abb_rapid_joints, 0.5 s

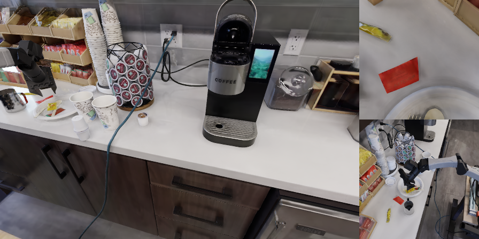R joints 18 151 141 -39 -20 -23, 585 231 71, 48 52 -71, 74 -67 2, 49. Camera 70 -580 453, 77 24 -59, 30 -95 0
MoveAbsJ [17.7,150.6,141.0,-39.4,-20.3,-23.0], vmax, fine, tool0;
g_MoveTo 49.4;

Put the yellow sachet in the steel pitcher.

MoveAbsJ [18.2,153.8,140.4,-37.6,-19.5,-22.7], vmax, fine, tool0;
g_MoveTo 49.5;
